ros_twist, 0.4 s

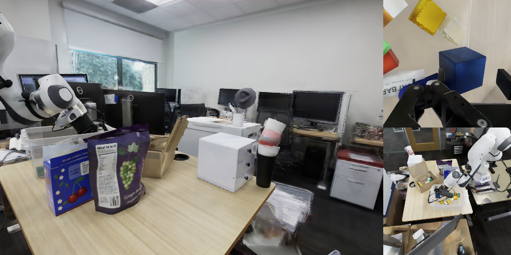R 552 205 65, 44 -17 -88, 86 -20 46, 71. Camera 126 -591 351, 80 56 -21, 58 -82 4

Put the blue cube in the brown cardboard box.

twist: {linear: {x: 0.002, y: 0.000, z: -0.038}, angular: {x: 0.00, y: 0.00, z: 0.00}}
gripper: {position: 0.070}
